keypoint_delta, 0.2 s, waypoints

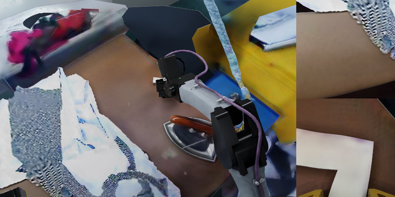R 76 787 602, -4 79 61, 99 -3 11, 29. L -282 499 101, -16 88 44, 93 -1 36, 93. Camera 805, 0 82 57, 100 0 0

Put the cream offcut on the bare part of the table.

R500506505521490513463494507 L500500500
